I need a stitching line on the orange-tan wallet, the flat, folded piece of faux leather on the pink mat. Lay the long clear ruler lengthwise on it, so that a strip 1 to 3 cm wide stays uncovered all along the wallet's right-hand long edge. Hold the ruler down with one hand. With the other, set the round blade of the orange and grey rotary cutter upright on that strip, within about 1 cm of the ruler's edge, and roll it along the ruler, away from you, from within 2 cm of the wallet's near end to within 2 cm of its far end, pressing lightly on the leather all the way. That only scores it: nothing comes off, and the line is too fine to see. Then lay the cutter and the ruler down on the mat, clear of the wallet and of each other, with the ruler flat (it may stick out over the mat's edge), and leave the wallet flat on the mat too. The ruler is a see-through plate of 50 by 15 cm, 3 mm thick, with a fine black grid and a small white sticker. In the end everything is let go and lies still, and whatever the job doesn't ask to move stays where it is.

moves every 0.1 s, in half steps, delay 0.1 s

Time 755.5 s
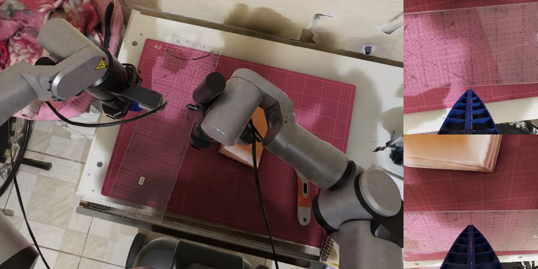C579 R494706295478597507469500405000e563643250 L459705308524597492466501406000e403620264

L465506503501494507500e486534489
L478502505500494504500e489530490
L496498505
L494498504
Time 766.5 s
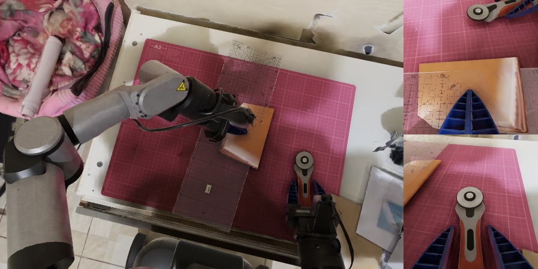C579 R564718263503553584600500496050e617646188 L527716295568569478468501405000e430650271

hold
R497500501500500500460
R500500500500500500460
R500500500500500500463
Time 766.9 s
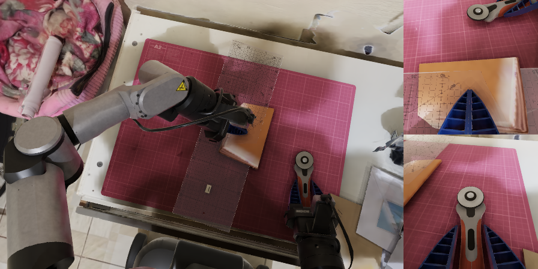C579 R564718263503554584600500496032e617646188 L527716295568569478468501405000e430650271

R502500501500500500473
R501488507506500501473
R502474514512500499473
R484466532505496518490
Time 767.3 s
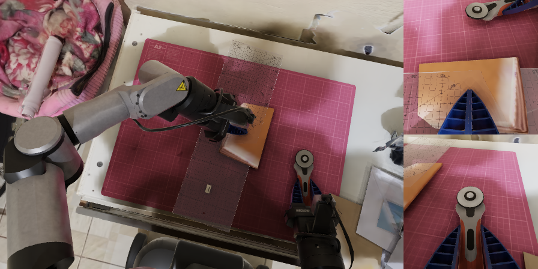C579 R564716265503551586600500497028e618645189 L527716295568569478468501405000e430650271

R464462547494492539490
R451456556481494553490
R445462554469498560490
R444452546465508559490
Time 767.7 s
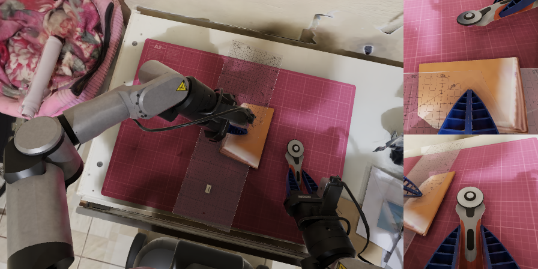C579 R556712271483559579595531497028e620635193 L527716295568569478468501405000e430650271

R452450539459518553490
R448448521458524551490
R452446512459530549490e497464530
R455450501460536547490e498476519
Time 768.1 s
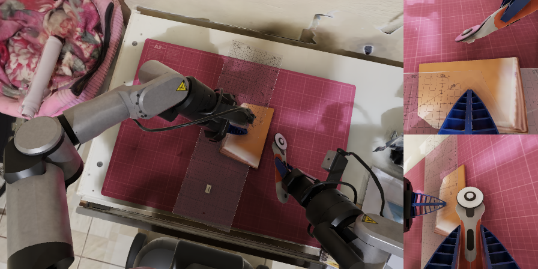C579 R545705275467573560573560467028e621623201 L527716295568569478468501405000e430650271

R462458495458540546490
R468466493459542544490
R472470498461544543490
R473476496464546543490
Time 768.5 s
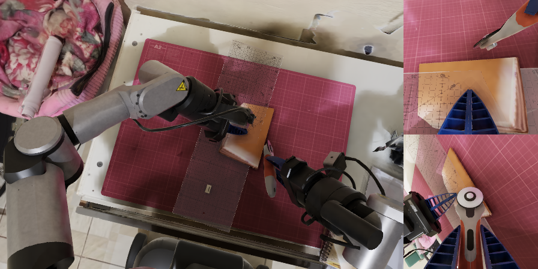C579 R537698272458577547535562430028e620620203 L527716295568569478468501405000e430650271

R478480496466548543490
R479484492465550545490
R482486491466552543490
R485490490475542534490e504524478
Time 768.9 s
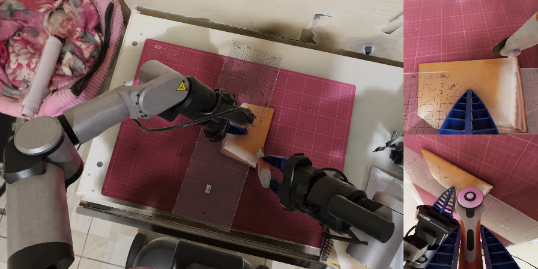C579 R532694271449574544487544411028e621620202 L527716295568569478468501405000e430650271

R487492489482528524490e503524479
R492502494489514513490
R496510498
R498514499
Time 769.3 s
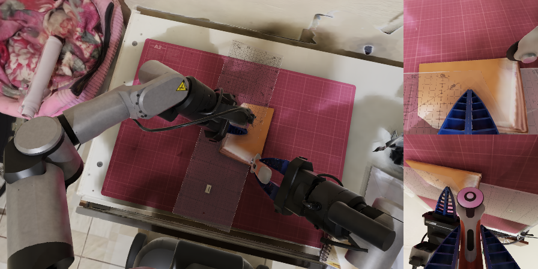C579 R530693270447572545466531411028e621624199 L527716295568569478468501405000e430650271

R498514499
R498508499
R499504497
hold
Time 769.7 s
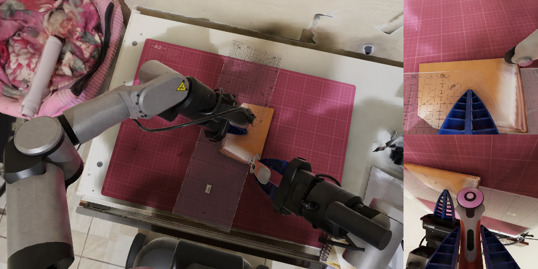C579 R530695270447572545466531411028e621626199 L527716295568569478468501405000e430650271

hold
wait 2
R500502500501498503490
R501506498 L500502500
R507512499501500503490
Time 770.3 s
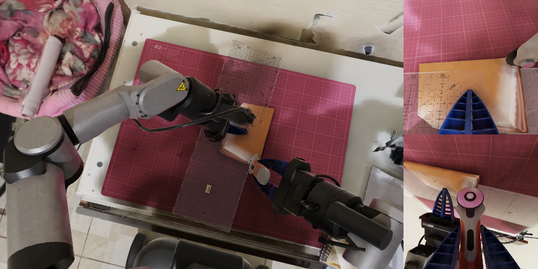C579 R530695270445571545466531411028e621626199 L527716295568569478468501405000e430650271

R503510499
R504512500
R502508501
R500506500
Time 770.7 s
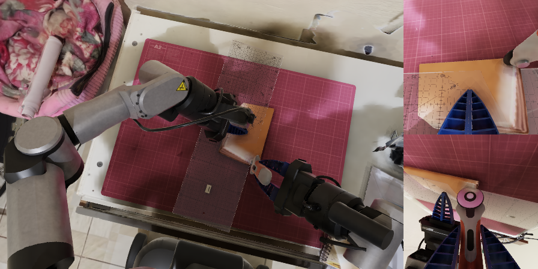C579 R531697270445570545466530411028e621626198 L527716295568569478468501405000e430650271

R498504499
hold
hold
hold
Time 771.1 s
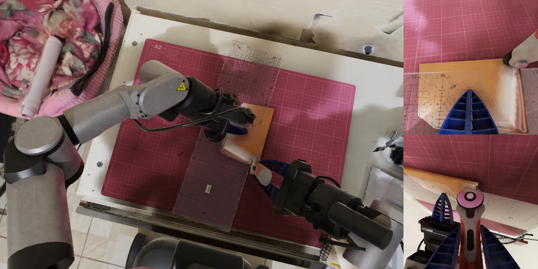C579 R531698270445570545466531411028e621627198 L527716295568569478468501405000e430650271

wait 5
R500500504
R503502508
R505502513
R508502520
R514502527
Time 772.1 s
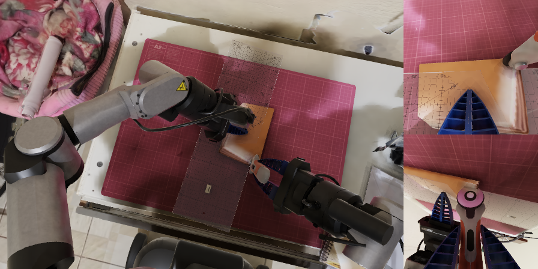C579 R530698271444569545466530411028e621627199 L527716295568569478468501405000e430650271

R517502530
R518502531
R517502530
R517502530
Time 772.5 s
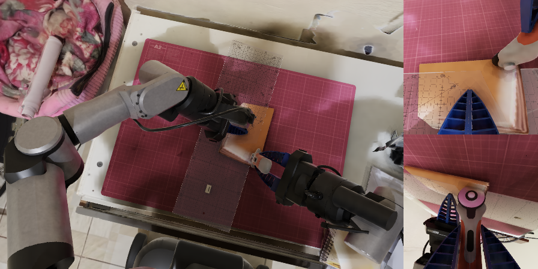C579 R532698275443569544466530411028e620627201 L527716295568569478468501405000e430650271

R517504530
R517502530
R517502528
R517502528
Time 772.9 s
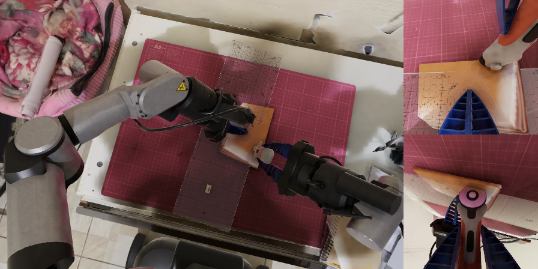C579 R533698280443569545466530411028e620627204 L527716295568569478468501405000e430650271

R515502529
R515502529
R516502528
R516502528
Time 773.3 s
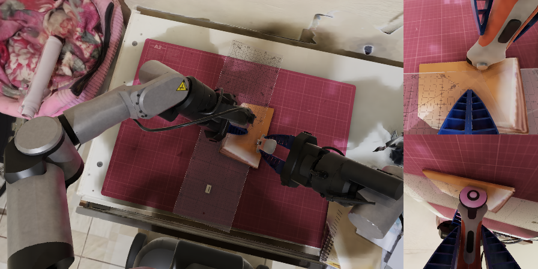C579 R535698285444569545466530411029e619627206 L527716295568569478468501405000e430650271

R516502528
R515502529
R517502530
R517500528
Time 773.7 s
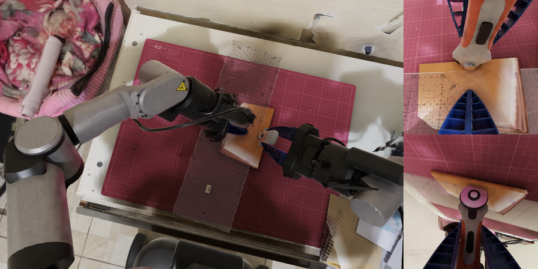C579 R536698290443569545466530411029e618628208 L527716295568569478468501405000e430650271

R517500528
R515504529e494518508
R515504529e494518508
R514504527
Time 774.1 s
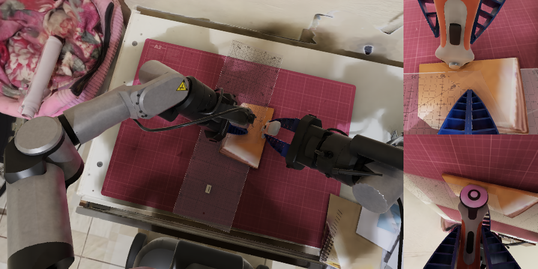C579 R538698295444570545466530411029e617630211 L527716295568569477468501405000e430650271

R516504526
R517506519
R516506517
R515506519
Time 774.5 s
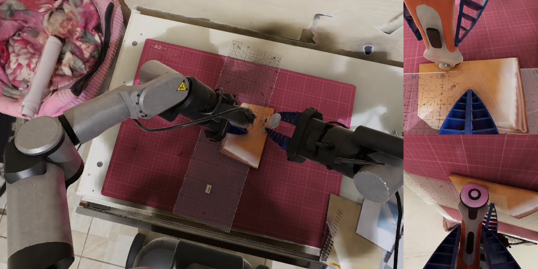C579 R538698298443569545466530411029e616632212 L527716295568569477468501405000e430650271

R517506519
R517504515
R516504512
R515502514
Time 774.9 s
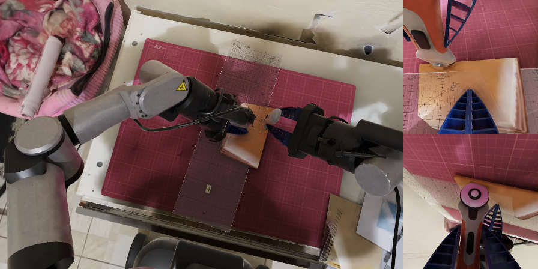C579 R539698301443569545466530411029e615633214 L527716295568569477468501405000e430650271

R515504516
R514504513
R513506511
R513506511
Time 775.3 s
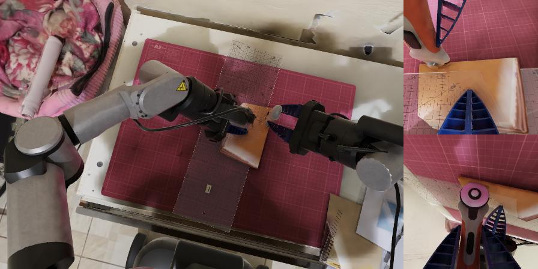C579 R540698303443569545466530411029e615633215 L527716295568569477468501405000e430650271

R514504511
R514502511
R514502511
R513502511
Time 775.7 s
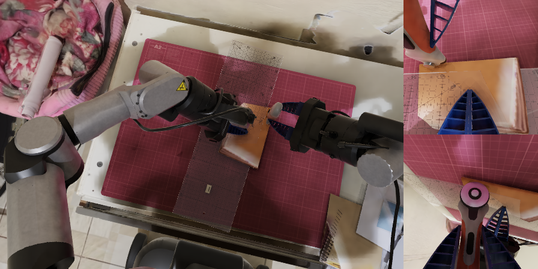C579 R541698304444569545466530411029e614634215 L527716295568569477468501405000e430650271

R510500511
R502500510
R501502507
R503504508
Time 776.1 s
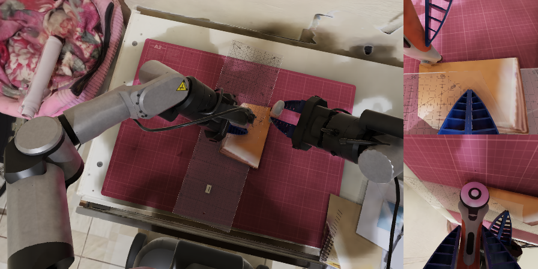C579 R542699305445570545466530411029e614634216 L527716295568569477468501405000e430650271

R503504508
R505504509
R503506508
R506506505
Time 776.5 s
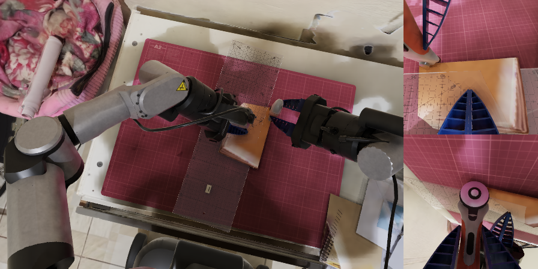C579 R542700307444570545466530411029e613635217 L527716295568569477468501405000e430650271

R507504503
R508502502
R508502502
R500500500500500500490
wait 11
R503490499 L493492501
R504480500 L489482504
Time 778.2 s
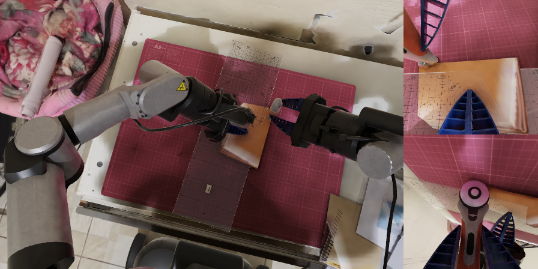C579 R542700307444570545466530411029e613635217 L527716295568569477468501405000e429650271

R500468500501492485490 L468464516500488504500
R493462501504482469490 L454450527500476509500
R480476506508470451490 L432452540498458517540
R472500507507462439490 L420460541496446522540
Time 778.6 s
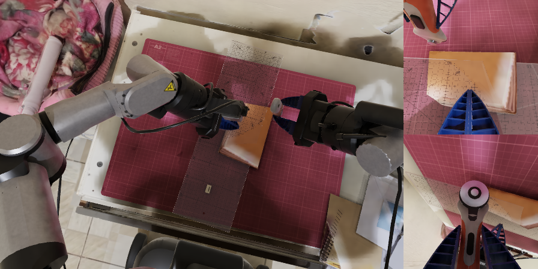C579 R543697306453578541479535409029e611630222 L519710299566573485481497402005e422644270

R462510506504460436490 L413466542499444526540
R463512509504460436490 L416468540499444526520
R463514507504460436490e412494582 L418470541497442525507
R465514508506460436490e402498575 L417470542497442525500
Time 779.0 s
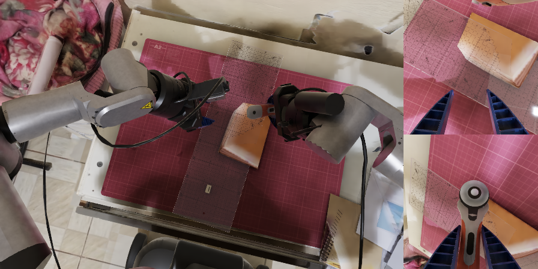C579 R539701307484593534522537410029e598625237 L501705307553585508526493404048e411630268

R462516506504460437490 L418470541497444525500
R464516505505460434490 L421470540497444525500
R466516506505460434490 L441476531498456519500
R467518504504460433490 L460480523500472513500
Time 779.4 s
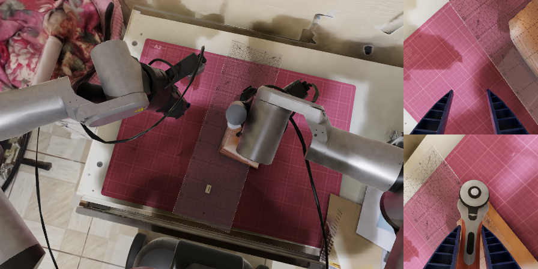C579 R533705308519591538560520422029e577624250 L484700315530593522563498423049e408621268

R473514505504470446490e395518520 L481488513499486506500
R476512504503476461490e421518508 L497492505
R488512501500488482490 L502494501
R496512500501496494490 L503494499
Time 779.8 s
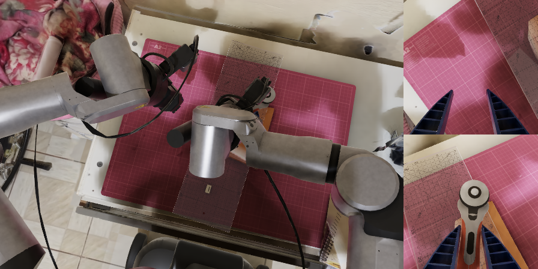C579 R529708309540580545577498436029e558627254 L480699317523594524570500429049e409620268

R501516503 L504494500
R496526498 L504494500
R496522498 L503496499
R498516499
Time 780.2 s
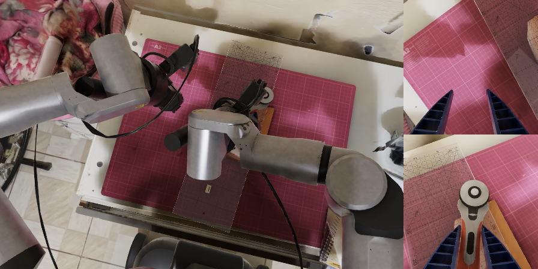C579 R529712309541579546577497437029e556629254 L480699317523594524570500429049e409619268

R497508501
R498504499
hold
hold
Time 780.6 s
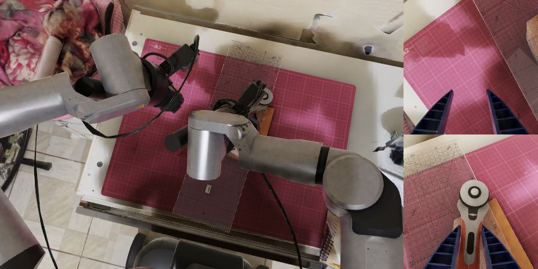C579 R529713309541579546577497437029e555630254 L480698317524594524570500429049e409619268

hold
R497502501499500502522
R498504499499500502522
R500502500500500500519
hold
R498488499
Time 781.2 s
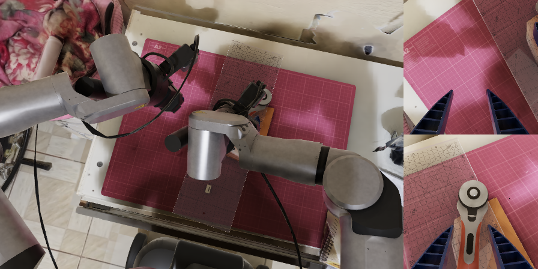C579 R529714309541579546577497437049e556630254 L480698317524594524570500429049e409619268

R495476496
R495454493502500505500
R494440490504502511500
R501436485510506534500 L512502493
